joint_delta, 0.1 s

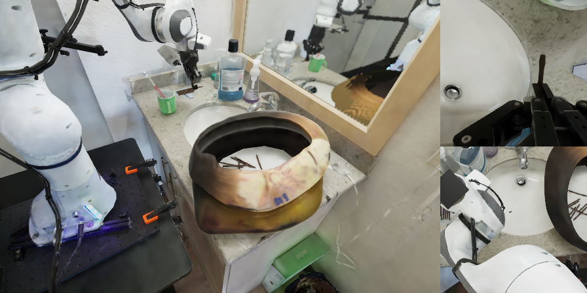R joints 20 11 10 -129 -10 145 38, 494 278 103, 12 0 -99, 2 100 0, 5. Camera 128 -498 565, 40 60 -69, 85 -52 3

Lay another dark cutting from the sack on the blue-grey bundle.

R534560496554456510559496
